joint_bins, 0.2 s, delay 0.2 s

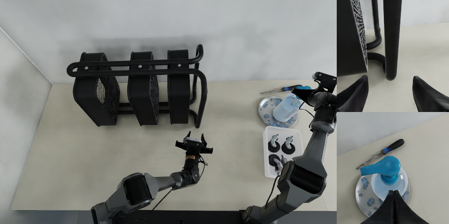R joints -30 108 -107 4 53 -4, 457 -543 286, 57 -31 -76, -45 -89 3, 0. L joints -69 122 -70 -78 -53 46, 350 -85 115, 91 -19 -36, -21 -98 -2, 55. Camera 12 4 1034, 45 4 -89, 1 -100 -4

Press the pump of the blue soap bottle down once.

128 131 125 129 126 129 0 128 128 128 128 128 128 141
